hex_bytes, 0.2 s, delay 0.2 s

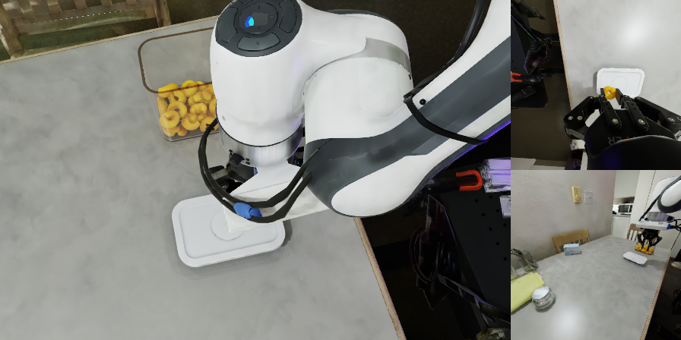R 9 691 305, 2 100 0, -97 2 -24, 31. Camera 819, 0 90 44, 100 0 0

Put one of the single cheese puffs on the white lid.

80280189E800800800A7F
